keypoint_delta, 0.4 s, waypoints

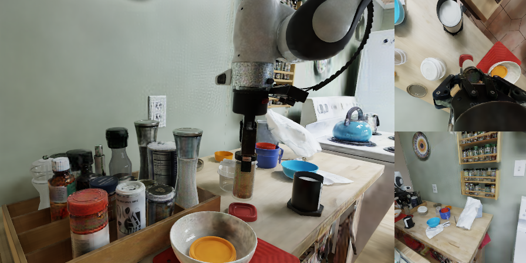R 114 168 515, 0 100 0, -17 0 -99, 48. Camera 292, 1 19 98, 100 -3 0

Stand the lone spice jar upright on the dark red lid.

R501508500495500461509500539
